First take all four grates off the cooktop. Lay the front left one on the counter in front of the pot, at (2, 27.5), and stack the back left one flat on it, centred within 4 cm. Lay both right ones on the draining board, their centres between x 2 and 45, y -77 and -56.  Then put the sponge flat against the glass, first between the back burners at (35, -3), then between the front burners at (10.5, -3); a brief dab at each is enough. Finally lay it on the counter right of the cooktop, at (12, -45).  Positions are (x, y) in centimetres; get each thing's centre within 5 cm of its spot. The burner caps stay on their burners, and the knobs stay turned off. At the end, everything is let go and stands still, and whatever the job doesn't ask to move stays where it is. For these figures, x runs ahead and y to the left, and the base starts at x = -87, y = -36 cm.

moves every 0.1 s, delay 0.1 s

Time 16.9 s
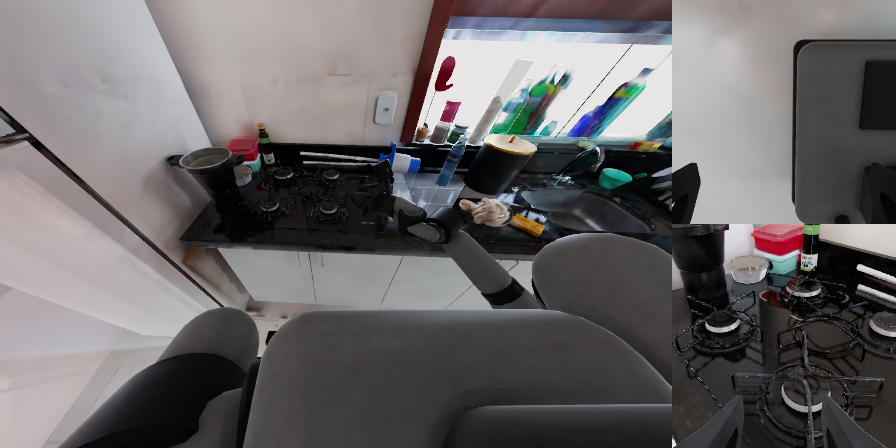C546 R515583364429519568569500572040e600591265 L451716275499598518600501502089e456603213

B518495506
B518495506
B519495506
B519495506
B519495506
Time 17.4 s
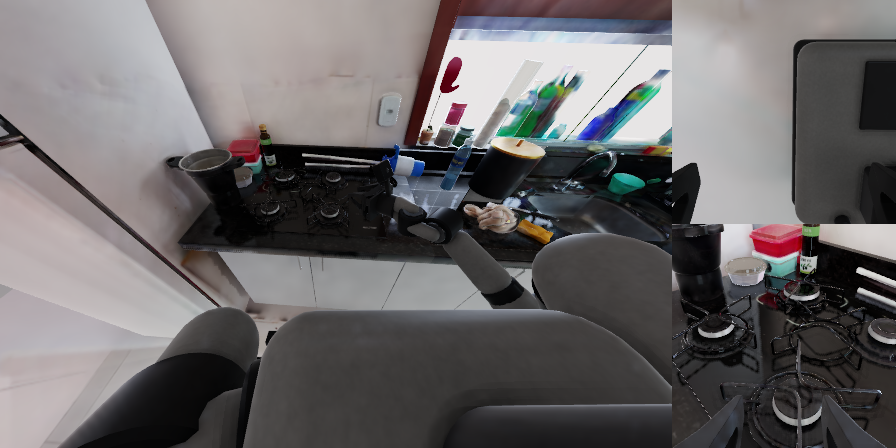C546 R515583364429519568569500572040e600591265 L451716275499598518600501502089e456603213

B519495506
B519495506
B519496507
B519496506
B519495506
